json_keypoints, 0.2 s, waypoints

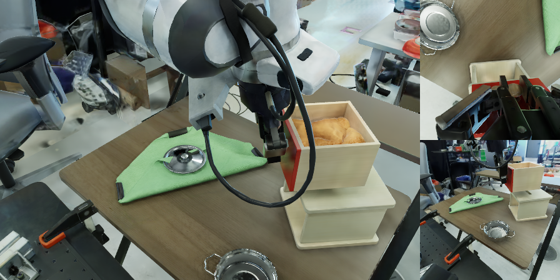R 586 -80 183, 22 -3 -97, 64 76 12, 24. Camera 217 -325 557, 53 56 -63, 73 -69 0
{"arm": {"points": [559.2, -76.5, 300.3, 572.0, -96.7, 180.7, 599.9, -63.4, 186.0]}}

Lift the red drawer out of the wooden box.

{"arm": {"points": [591.7, -94.8, 286.9, 610.8, -105.9, 168.5, 623.5, -90.6, 170.8]}}
